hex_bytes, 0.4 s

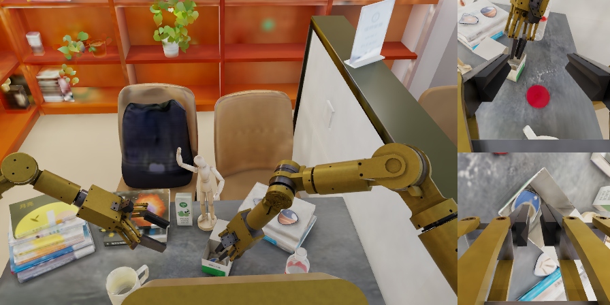R -11 928 613, -35 91 21, -44 -36 83, 14. L -159 771 559, 82 57 -5, 5 -16 -99, 71. Camera 1014, 1 65 76, 100 -1 0

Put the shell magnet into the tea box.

8168406F0800800800D4E80080080080080080037D
